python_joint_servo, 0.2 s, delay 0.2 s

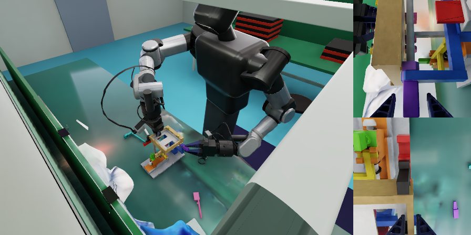R joints -89 -30 76 -77 -87 82 -35, 383 -30 154, 0 0 -100, 20 -98 0, 14. L joints 31 9 -10 -97 -41 -45 142, 281 108 126, 82 -57 0, 0 0 -100, 36. Camera 644 618 871, -39 -65 -65, -86 51 0
right.servo_j([-1.552, -0.528, 1.331, -1.343, -1.512, 1.433, -0.606])
right.gripper.move(0.014)
left.servo_j([0.535, 0.159, -0.167, -1.687, -0.721, -0.788, 2.477])
left.gripper.move(0.036)

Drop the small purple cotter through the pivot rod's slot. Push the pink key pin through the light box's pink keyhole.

right.servo_j([-1.585, -0.600, 1.303, -1.442, -1.533, 1.465, -0.569])
right.gripper.move(0.032)
left.servo_j([0.604, 0.204, -0.143, -1.714, -0.703, -0.825, 2.465])
